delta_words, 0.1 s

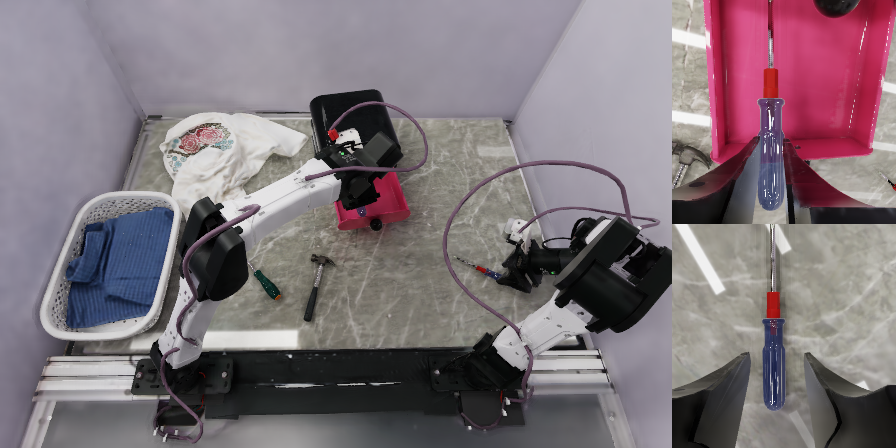R 416 818 352, -63 71 31, 46 1 89, 47. L 62 708 481, 2 81 59, 95 -20 24, 19. Camera 860, 2 86 50, 100 -2 0

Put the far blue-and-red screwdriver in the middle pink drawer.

R left 1 down 15 near 4 tipright 1 open 1 L right 5 down 4 near 3 tipaway 1 ccw 1 tipright 1 close 19
